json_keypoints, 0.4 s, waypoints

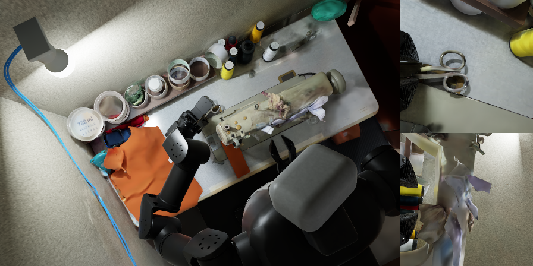R 188 -126 108, 91 5 41, 0 -99 11, 33. L 398 85 42, 15 -41 -90, -94 -34 0, 22. Camera 248 165 1269, 8 -4 -100, -44 -90 0
{"right": {"points": [78.3, -132.1, 59.2, 187.7, -99.9, 105.1, 187.9, -152.7, 110.9]}, "left": {"points": [380.1, 133.8, 150.1, 378.4, 78.1, 41.8, 417.5, 92.1, 42.0]}}

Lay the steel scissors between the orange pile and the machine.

{"right": {"points": [78.3, -132.2, 59.2, 187.7, -100.0, 105.0, 187.9, -152.6, 110.8]}, "left": {"points": [348.3, 155.4, 145.9, 370.8, 107.2, 37.9, 386.9, 119.0, 37.8]}}
